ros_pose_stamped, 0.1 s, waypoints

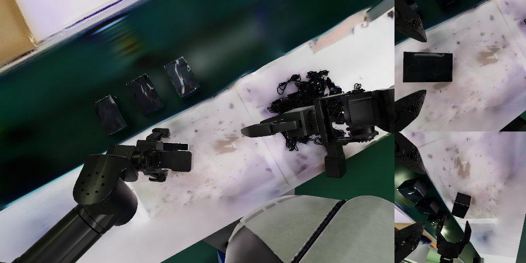R 256 -82 214, 28 66 -70, 11 70 70, 92. L 299 150 100, -13 -22 -97, -85 53 -1, 92. Camera 292 55 890, 3 -2 -100, -48 -88 0
right_pose: {position: {x: 0.2564, y: -0.0818, z: 0.2139}, orientation: {x: 0.102, y: 0.916, z: 0.371, w: 0.110}}
right_gripper: {position: 0.0924}
left_pose: {position: {x: 0.2992, y: 0.1500, z: 0.1001}, orientation: {x: 0.478, y: -0.869, z: 0.065, w: 0.110}}
left_gripper: {position: 0.0924}

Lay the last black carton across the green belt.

right_pose: {position: {x: 0.2566, y: -0.0812, z: 0.2148}, orientation: {x: 0.103, y: 0.917, z: 0.369, w: 0.109}}
left_pose: {position: {x: 0.2992, y: 0.1500, z: 0.0801}, orientation: {x: 0.477, y: -0.869, z: 0.064, w: 0.112}}
left_gripper: {position: 0.0922}
